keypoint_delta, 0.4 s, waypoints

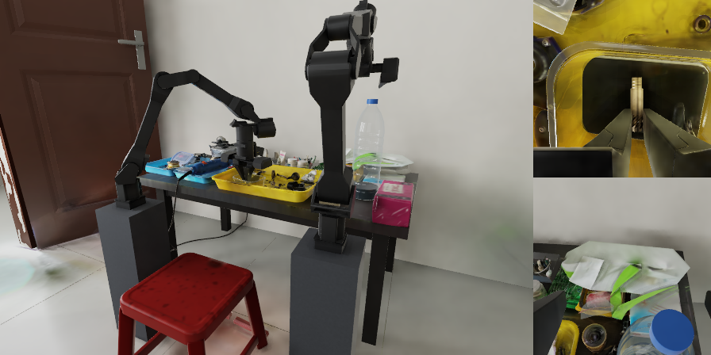R 289 -20 908, 35 51 78, 91 -1 -41, 86. L -74 292 975, 1 100 5, 82 2 -57, 5. Camera 326, 0 28 96, 100 1 0

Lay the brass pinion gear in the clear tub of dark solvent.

R500500500499500500499500501 L498504500495500501504500495
